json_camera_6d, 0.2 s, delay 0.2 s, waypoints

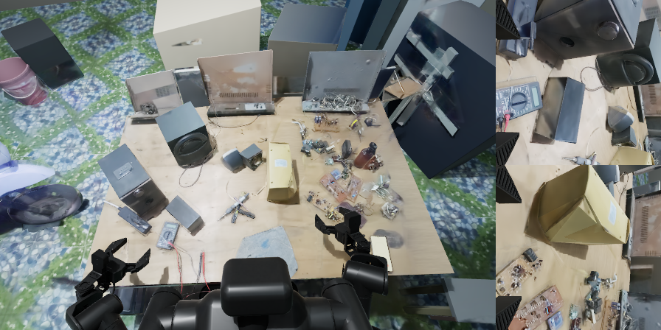R 341 200 1057, -25 -39 89, 96 -25 16, 108. L -441 321 998, 30 -38 88, 93 33 -17, 108. Camera 1182, 0 -49 -87
{"right": {"position": [0.341, 0.200, 1.057], "rotation": [-0.156, -0.889, -0.431, 0.956, -0.246, 0.161], "gripper": 0.108}, "left": {"position": [-0.441, 0.321, 0.998], "rotation": [0.227, -0.864, -0.449, 0.927, 0.333, -0.172], "gripper": 0.108}}

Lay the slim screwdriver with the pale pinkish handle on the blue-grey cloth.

{"right": {"position": [0.272, 0.191, 1.063], "rotation": [-0.553, -0.721, -0.418, 0.772, -0.632, 0.069], "gripper": 0.071}, "left": {"position": [-0.441, 0.321, 0.998], "rotation": [0.227, -0.864, -0.449, 0.927, 0.333, -0.172], "gripper": 0.108}}
